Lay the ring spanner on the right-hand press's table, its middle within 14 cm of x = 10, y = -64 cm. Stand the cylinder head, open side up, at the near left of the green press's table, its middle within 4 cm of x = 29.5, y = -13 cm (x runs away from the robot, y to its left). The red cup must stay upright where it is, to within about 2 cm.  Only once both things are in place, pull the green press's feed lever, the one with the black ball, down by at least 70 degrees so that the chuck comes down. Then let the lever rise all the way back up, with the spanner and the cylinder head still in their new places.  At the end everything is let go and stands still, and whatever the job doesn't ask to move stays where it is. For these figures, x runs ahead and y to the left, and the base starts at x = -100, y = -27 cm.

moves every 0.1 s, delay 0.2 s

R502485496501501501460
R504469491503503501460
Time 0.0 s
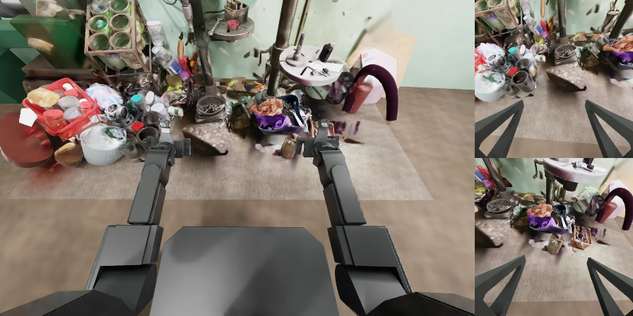C560 R572631349509553585599488498099e577607231 L434633348489555582599515503099e430607231

R506449488507504502460
R508442485508504503472
R508439483508504503488
R507438483508505503500
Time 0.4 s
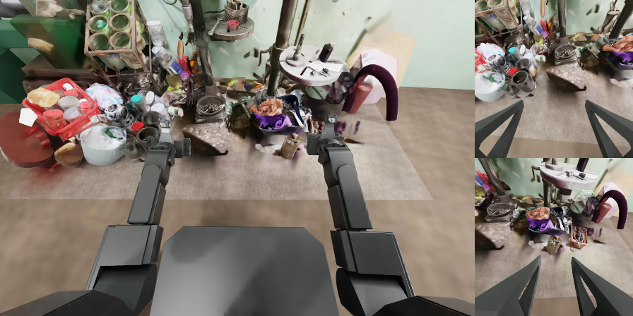C560 R573621346511552585599489494044e577608229 L434633348489555582599515503099e430607231

R507437483508505503500
R506438483508504503500
R505438483509504503500
R506438484509505503500
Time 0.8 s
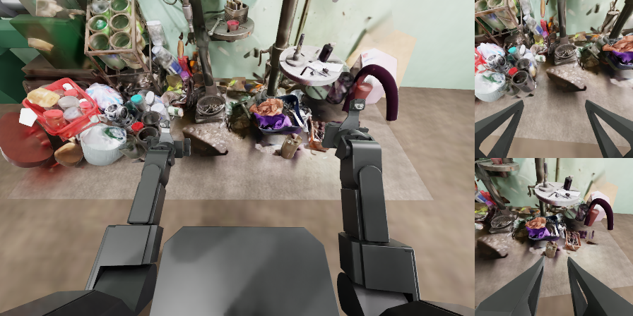C560 R576600340515547587599493487036e577608226 L434633348489555582599515503099e430607231

R505443486508504503500
R504446490509503502500
R503466494507502501500
R502483497504501500500
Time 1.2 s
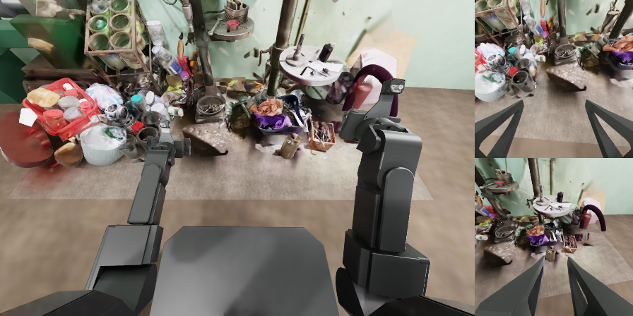C560 R578581333518542589598498481036e577608228 L434633348489555582599515503099e430607231

R502495499
R501495499
R501495499
R501495499
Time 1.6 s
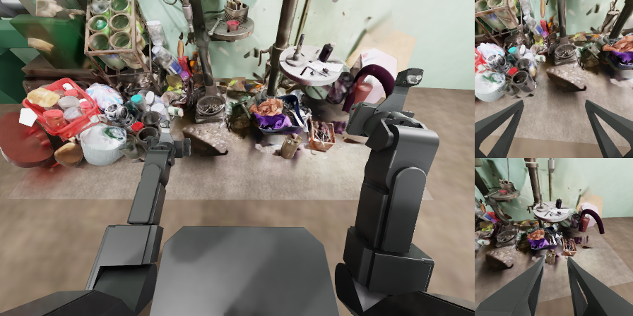C560 R578576332519539590598499480036e577608230 L434633348489555582599515503099e430607231

R501495499
R501496500
R500497500
R500498501
hold
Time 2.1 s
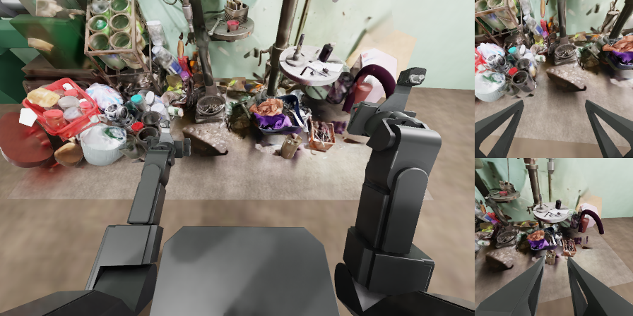C560 R579575332519539590598500480036e576608230 L434633348489555582599515503099e430607231

B505499502
B510499504
B515499506
B518498507
B520498508
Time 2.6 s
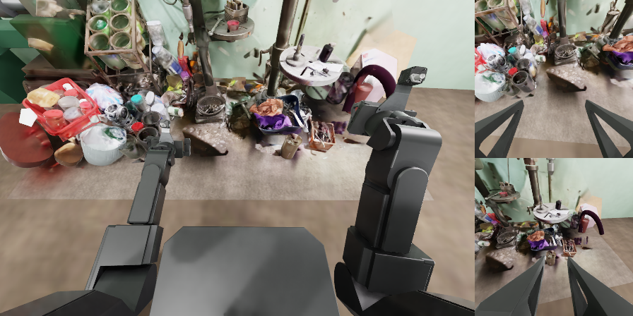C560 R579575333519538590598500480036e576608231 L434633349489555582599515503099e430607232

B520498508
B520498508
B520498508
B520498508
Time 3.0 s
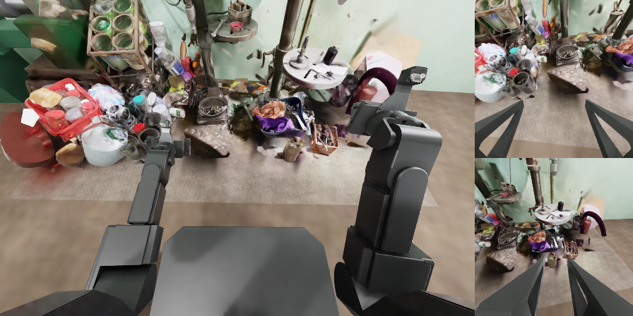C560 R582574332519538590598500479036e579607230 L437632349489555582599515503099e433607232

B520498508
B520497508
B520497508
B520497508
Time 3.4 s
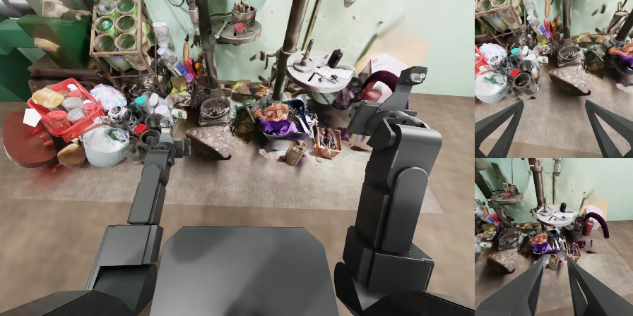C561 R581578331520538590598500479036e578611229 L437636348490556583599515503099e432610231

B520498507
B520498507
B520498508
B521498508
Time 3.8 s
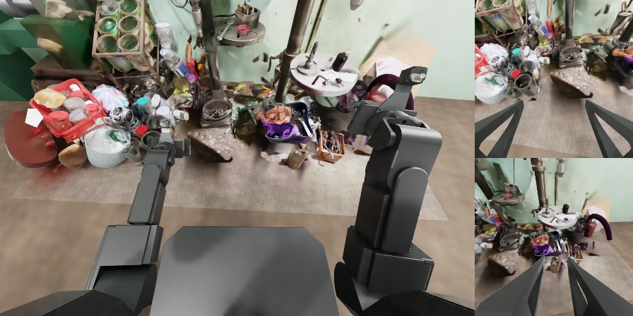C560 R584576334519538590598500480036e582610231 L439635350489556582599515503099e436609233

B521498508
B521498508
B520498508
B520497508
